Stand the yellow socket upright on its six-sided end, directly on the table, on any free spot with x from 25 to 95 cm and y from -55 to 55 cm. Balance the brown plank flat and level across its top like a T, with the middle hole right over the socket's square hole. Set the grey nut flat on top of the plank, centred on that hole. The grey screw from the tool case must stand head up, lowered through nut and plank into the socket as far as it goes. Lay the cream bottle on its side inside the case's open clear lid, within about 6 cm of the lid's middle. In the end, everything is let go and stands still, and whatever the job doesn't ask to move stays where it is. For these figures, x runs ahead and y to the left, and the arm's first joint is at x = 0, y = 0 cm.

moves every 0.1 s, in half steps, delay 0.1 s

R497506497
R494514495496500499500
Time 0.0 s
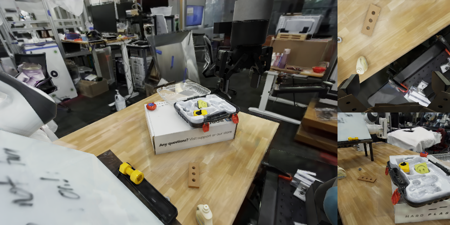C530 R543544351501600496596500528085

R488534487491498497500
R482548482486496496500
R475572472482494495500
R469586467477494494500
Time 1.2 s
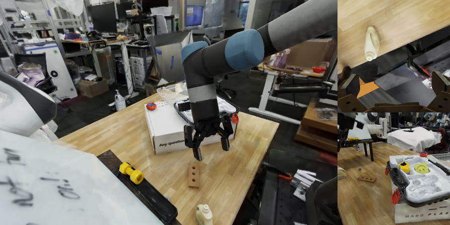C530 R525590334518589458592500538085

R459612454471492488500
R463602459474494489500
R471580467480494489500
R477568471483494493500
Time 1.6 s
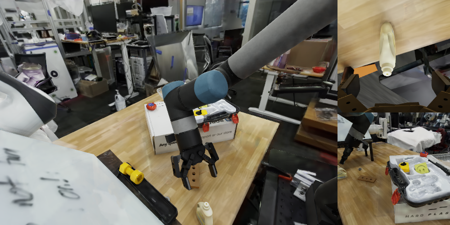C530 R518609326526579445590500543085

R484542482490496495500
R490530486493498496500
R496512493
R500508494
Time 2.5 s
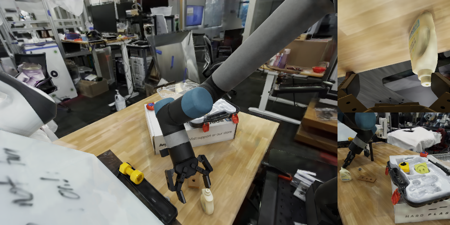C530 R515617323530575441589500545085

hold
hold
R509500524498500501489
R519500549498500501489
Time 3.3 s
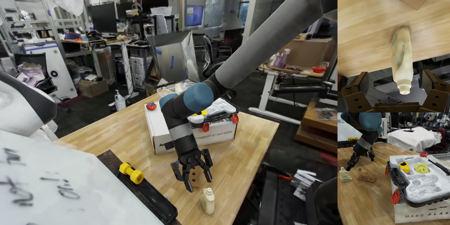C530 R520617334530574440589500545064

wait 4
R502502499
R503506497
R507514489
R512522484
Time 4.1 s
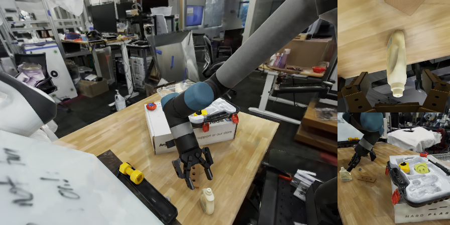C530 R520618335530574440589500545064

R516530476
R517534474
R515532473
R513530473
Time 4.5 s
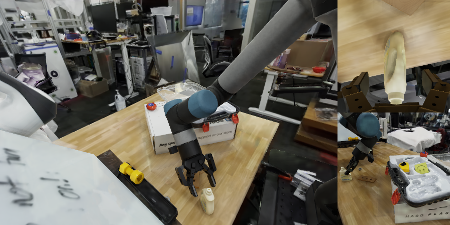C530 R523623331530574440589500545064

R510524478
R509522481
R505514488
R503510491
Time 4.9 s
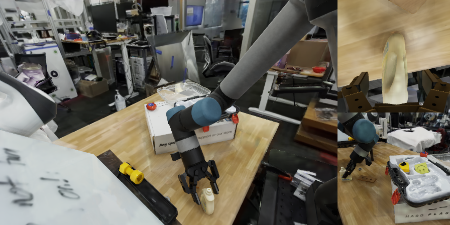C530 R525627328530574440589500545064

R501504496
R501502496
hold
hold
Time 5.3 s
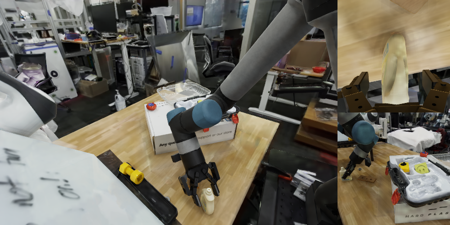C530 R525628327530574440589500545064

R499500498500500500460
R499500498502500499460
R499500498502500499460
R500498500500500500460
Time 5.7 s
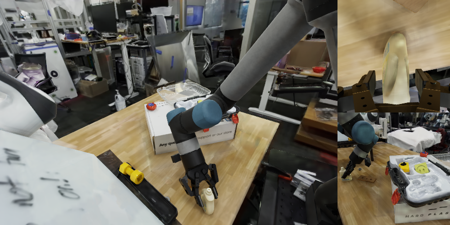C530 R525628327530574440589500545040

R501498502500500500467
R501498502500500500472
R500500500500500500472
R500498500500500500472
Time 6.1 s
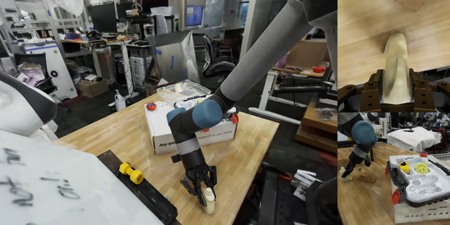C530 R525628327530574440589500545028

hold
R501494502
R500490500
R500474500
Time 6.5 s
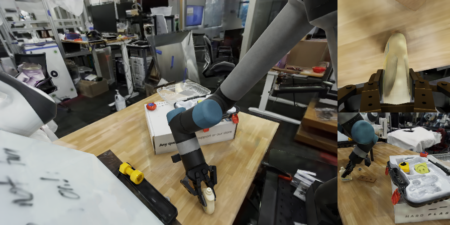C530 R525628327531574440589500545028

R498460501
R499438511
R497424520
R497416559504502501490
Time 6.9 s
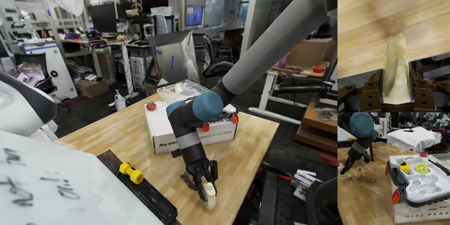C530 R525620328531574440589499545028

R494416592507504502490
R494418621507504502490
R495420623507504502490
R495422625507504502490
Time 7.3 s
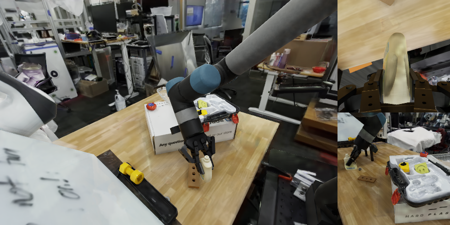C530 R524605343529576442590499543028

R497422624507504502490
R495420625507504502490
R495420625507504502490
R495422625506506500490
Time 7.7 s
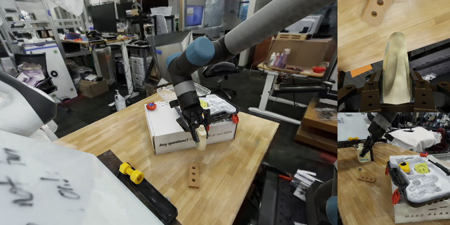C530 R523591365526579444591498541028

R497424624506504500490
R498428626506506500490
R498430626509506502490
R496444633517512501490
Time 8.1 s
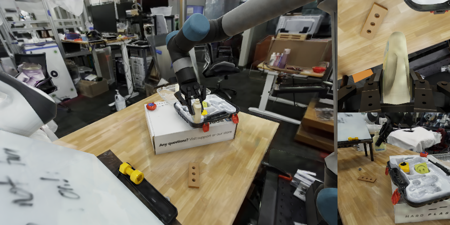C530 R522577388524581447593497538028

R495456637524516503490
R495482645536524502490
R496496647544530501490
R496520647553534497490
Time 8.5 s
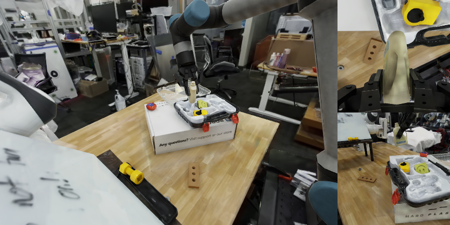C530 R521569412517590460596493526028

R498532647559536495490
R497546645561538488490
R499548642562538486490
R498548640558536478490
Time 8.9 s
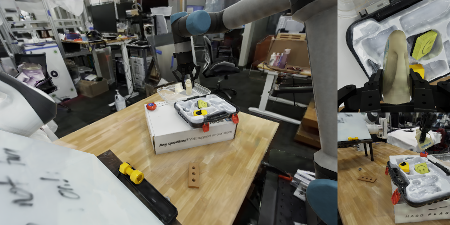C530 R521573435515598487599486503028

R500548640560534476490
R498548640556532471490
R498548638555530469490
R498546638550528464490
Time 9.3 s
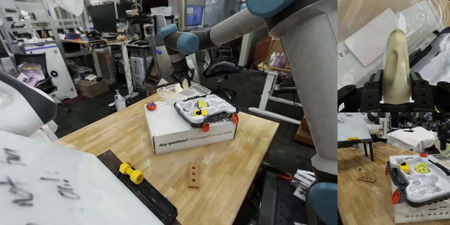C530 R521582464532592522592475471028

R499548636547528461490
R499562602535520469490
R497576568522512477490
R499574525507504489490
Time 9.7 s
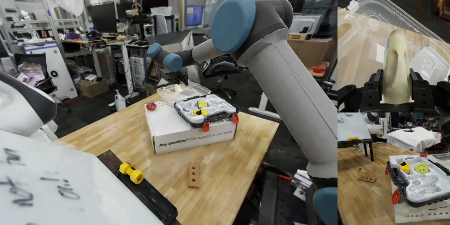C530 R520589485553576538581467451028

R497562511
R500542500
R500534500
R500522500
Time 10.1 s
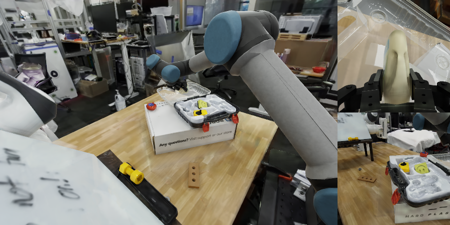C530 R520599488557572539579466449028

R501518498
R501512498
R501510498
R500506500
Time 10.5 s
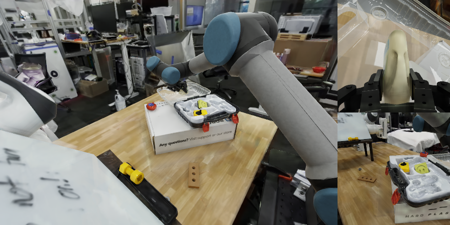C530 R520601488557572539579466449028

R500506500
R500504500
hold
R500502500500500500532
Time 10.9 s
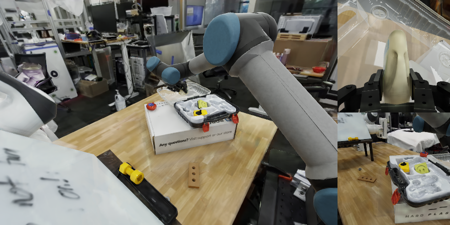C530 R520602488557572539579465449028

R500502500500500500532
R500502500500500500532
R500502500500500500524
R500500500500500500512
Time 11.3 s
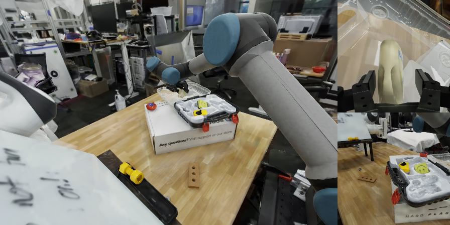C530 R520602488557572539579465449054

hold
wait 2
R498496499
R495492497
R489480493
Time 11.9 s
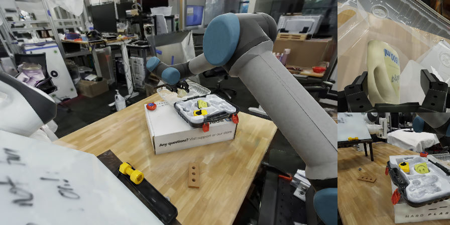C530 R520602488557572539578465449060

R484468490
R475450485
R470440482
R462430457499508504500
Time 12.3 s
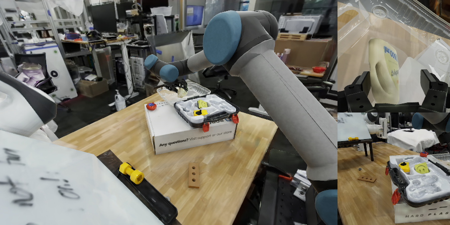C530 R518599486558572539578465449060

R460428437496516507500
R463440396490532516500
R470456373486542523500
R475468353483552528500
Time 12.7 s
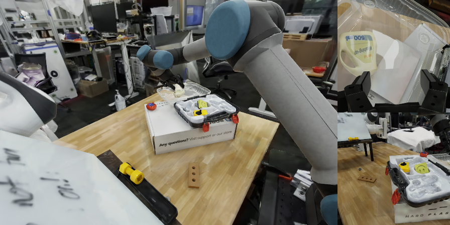C530 R511589472558577528573466441060

R475468353484552530500
R472470352486552529494
R473470354488550531494
R472472352490550530493
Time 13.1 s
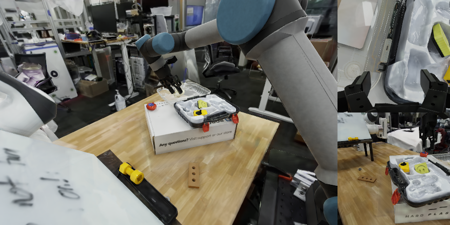C530 R507586449550587505559470425060

R473470354491548532500
R473472354493548531500
R473470354495548533500
R473472354498550534500
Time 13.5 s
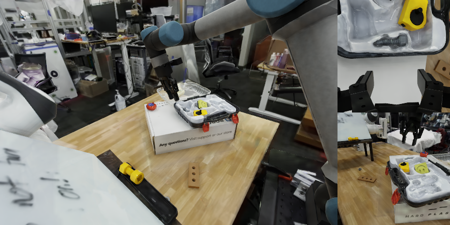C530 R502582420528595484536475410053

R473470354500548534500
R472472356502548535495
R472472356504546534495
R472472356506548534493
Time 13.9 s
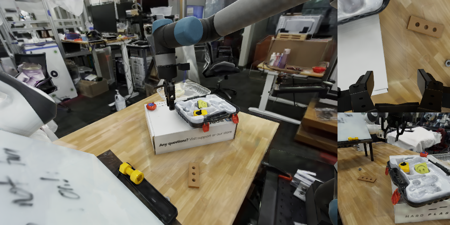C530 R497578393502598479511479403050

R472472356508546533500
R474472356510548533500
R474472356512546532500
R474472357514546531500
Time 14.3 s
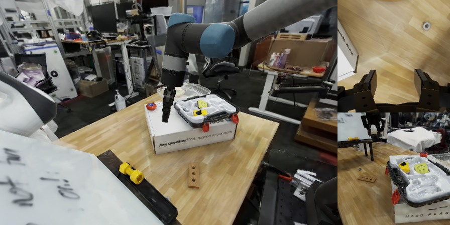C530 R493575371480597485489483402046

R474474357515544531500
R474474357517544530495
R476474357519544528495
R477474359521544527494
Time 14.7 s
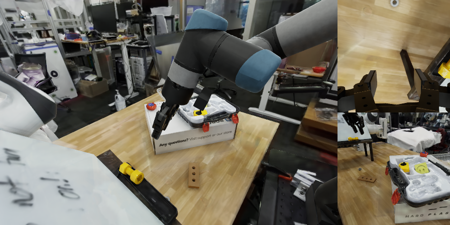C530 R488570342459591505462488408043

R477474359523544527500
R474488378521540523500
R473502397518534518500
R478524446511520509500
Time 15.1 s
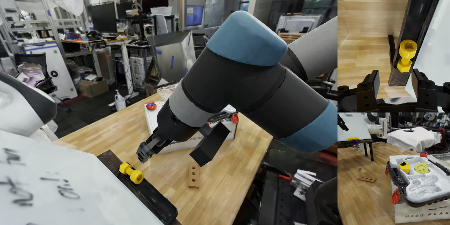C530 R483567318450582529440492420039

R479530479506508505500
R485526506
R491516505
R497506503
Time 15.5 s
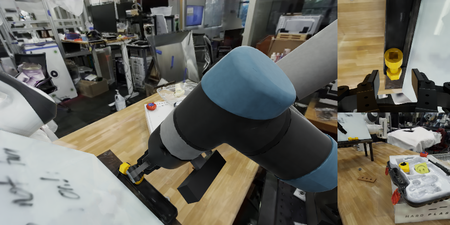C530 R480572314450579535436493424039

hold
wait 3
R499502502
R495506506
R488518510
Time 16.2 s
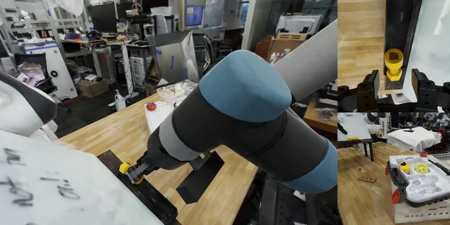C530 R479573314450579535436493424039

R483526513
R477534515
R474534518
R477530515
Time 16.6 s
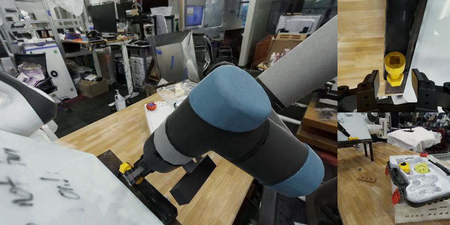C530 R477577316450579535436493424039

R481524512
R488514508
R489510505
R495502504
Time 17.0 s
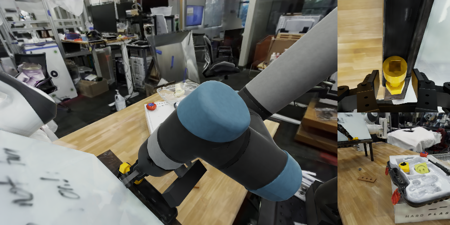C530 R474582319450579535436493424039

R496500501
hold
hold
hold
R498498501501500502461
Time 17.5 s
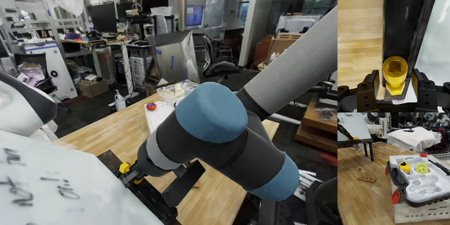C530 R473582319450579535436493424039

R498498501501500502461
R500498500500500500461
R502500499500500500474
R502500499500500500474
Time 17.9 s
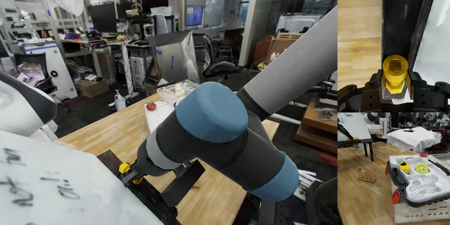C530 R473582319449579535436493424026

R500500500500500500474
hold
hold
hold
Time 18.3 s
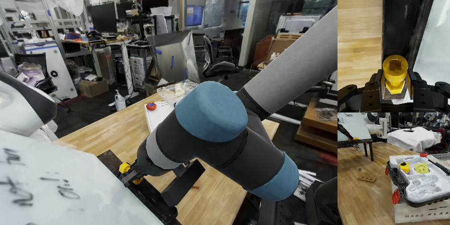C530 R473582319449579535436493424026

hold
R500496500
R502492501
R503480503
R506472505
R517460507493504492490
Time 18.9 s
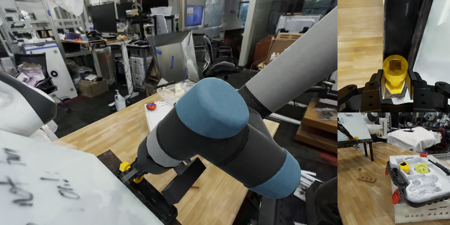C530 R474580319450579535436493424026

R531454512487506483490
R550488514469514465490
R562530513457518454490
R570566512449522446490
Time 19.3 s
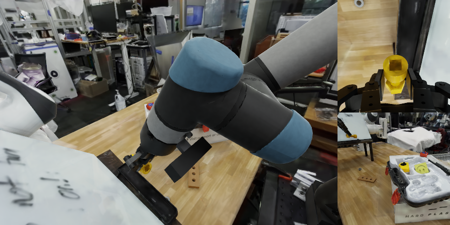C530 R480577321464589527431494428026

R570570512447522449490
R570576512444524452490
R570578510442524453490
R570578510441524455490
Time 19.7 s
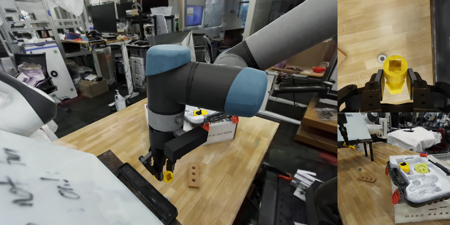C530 R492588323493600502421496438026

R568578511439524456490
R568578511436524461490
R568578511434524461490
R564582510438524466490
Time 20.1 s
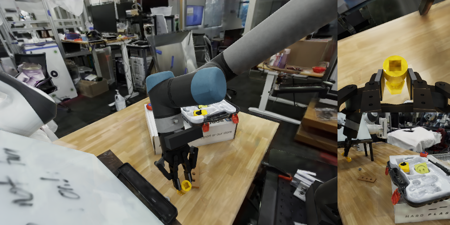C530 R506604324520589458411498454026

R559586509441522470490
R537580506461516482490
R518572505479508492490
R502554501
